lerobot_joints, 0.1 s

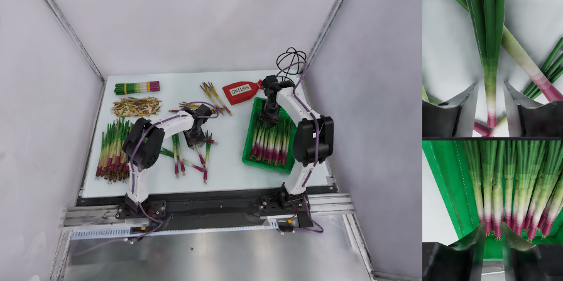R joints 9 105 86 -65 3 26, 329 -249 105, 11 -4 -99, -30 -95 0, 20. L joints -39 117 81 -49 -9 -56, 291 71 15, 16 7 -99, 31 -95 -2, 34. Camera -169 13 963, 45 -1 -89, -5 -100 -1
{"right_j1.pos": 8.6, "right_j2.pos": 104.9, "right_j3.pos": 85.7, "right_j4.pos": -64.6, "right_j5.pos": 3.5, "right_j6.pos": 26.4, "right_grip.pos": 23, "left_j1.pos": -38.7, "left_j2.pos": 117.3, "left_j3.pos": 80.6, "left_j4.pos": -48.9, "left_j5.pos": -8.8, "left_j6.pos": -55.9, "left_grip.pos": 39}

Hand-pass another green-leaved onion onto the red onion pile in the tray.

{"right_j1.pos": 8.6, "right_j2.pos": 105.2, "right_j3.pos": 85.5, "right_j4.pos": -64.5, "right_j5.pos": 3.5, "right_j6.pos": 26.4, "right_grip.pos": 22, "left_j1.pos": -38.5, "left_j2.pos": 117.5, "left_j3.pos": 80.7, "left_j4.pos": -48.9, "left_j5.pos": -8.7, "left_j6.pos": -56.1, "left_grip.pos": 13}
